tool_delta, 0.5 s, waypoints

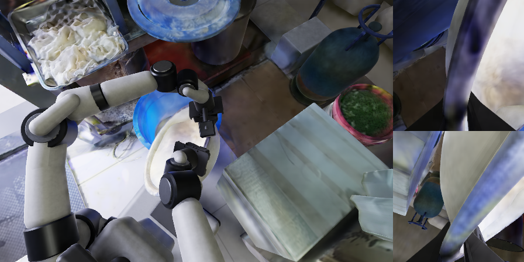R 22 588 131, 47 80 37, -86 30 42, 13. L 48 620 233, 23 92 -30, -97 21 -10, 14. Camera 1324, 0 95 32, 100 0 0

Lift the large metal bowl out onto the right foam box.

R496498497501498501487 L498503507499503498486
